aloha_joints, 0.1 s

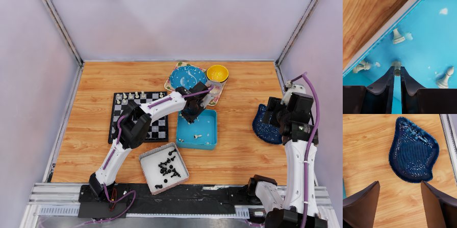R joints -15 52 56 -44 0 0, 254 -369 221, 74 -18 -65, -24 -97 0, 60. L joints -47 133 110 -46 -1 0, 341 -60 33, 24 -25 -94, -73 -68 0, 8. Camera -169 11 958, 51 2 -86, 2 -100 -2
[-0.824, 2.317, 1.912, -0.808, -0.011, 0.006, 0.09, -0.254, 0.913, 0.971, -0.770, -0.008, -0.001, 0.70]

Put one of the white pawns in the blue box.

[-0.824, 2.307, 1.944, -0.847, -0.011, 0.006, 0.30, -0.254, 0.913, 0.971, -0.770, -0.008, -0.001, 0.69]
